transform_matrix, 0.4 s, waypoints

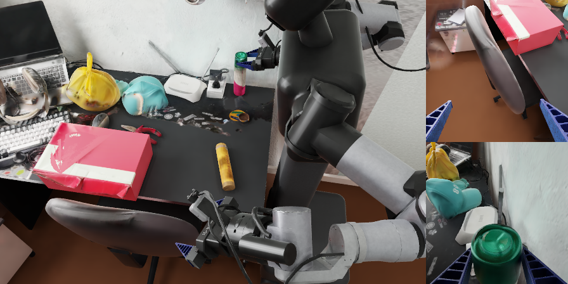R 219 -375 183, 95 -17 -28, -18 -98 0, 54. L 245 425 337, 76 -29 -58, -36 -93 0, 103. Camera 138 743 1092, 10 -60 -79, -99 -17 0
right matrix: 0.271 -0.179 0.946 0.219 -0.051 -0.984 -0.172 -0.375 0.961 -0.002 -0.276 0.183; gripper: 0.054
left matrix: 0.546 -0.361 0.756 0.245 -0.209 -0.933 -0.294 0.425 0.811 0.002 -0.585 0.337; gripper: 0.103

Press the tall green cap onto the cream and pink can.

right matrix: 0.254 -0.178 0.951 0.221 -0.042 -0.984 -0.174 -0.375 0.966 0.004 -0.257 0.199; gripper: 0.013
